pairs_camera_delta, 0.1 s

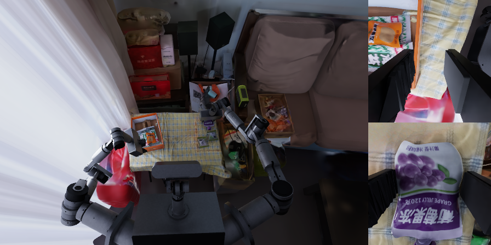R 173 -20 1486, -3 24 97, 100 -8 5, 70. L -247 157 1248, 28 38 88, 31 83 -46, 32. Camera 1307, 0 -48 -88

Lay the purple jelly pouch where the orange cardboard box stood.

R: position x=-1 y=+1 z=+1 rotation rx=-0.1 ry=+0.0 rz=+0.0 grip=+2 | L: position x=+0 y=+0 z=+0 grip=+1
